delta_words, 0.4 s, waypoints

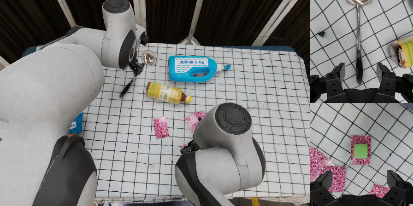R 155 699 109, 0 100 0, -86 0 -52, 85. L -96 721 414, 0 100 -1, 85 0 -53, 50. Camera 841, 1 94 35, 100 -1 0

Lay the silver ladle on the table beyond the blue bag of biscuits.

R left 1 near 2 tipaway 0 open 1 L right 2 down 17 away 7 tipaway 0 open 1
